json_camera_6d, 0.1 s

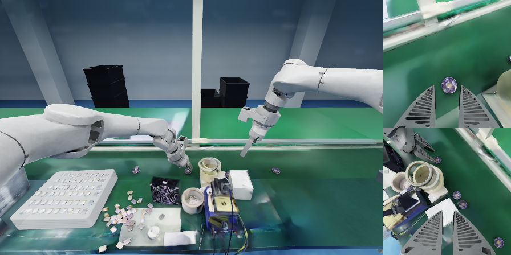R 246 117 726, -22 79 57, 57 -37 73, 23. L -33 231 881, 22 58 78, 89 20 -40, 56. Base. Camera 652, 0 -89 -46
{"right": {"position": [0.246, 0.117, 0.726], "rotation": [-0.791, -0.487, 0.370, 0.572, -0.373, 0.731], "gripper": 0.023}, "left": {"position": [-0.033, 0.231, 0.881], "rotation": [0.393, -0.789, 0.473, 0.893, 0.204, -0.402], "gripper": 0.056}, "base": [0.000, 0.000, 0.000]}

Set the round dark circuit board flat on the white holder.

{"right": {"position": [0.247, 0.117, 0.726], "rotation": [-0.791, -0.488, 0.369, 0.571, -0.373, 0.731], "gripper": 0.023}, "left": {"position": [-0.028, 0.233, 0.890], "rotation": [0.393, -0.789, 0.472, 0.894, 0.206, -0.399], "gripper": 0.060}, "base": [0.000, 0.000, 0.000]}
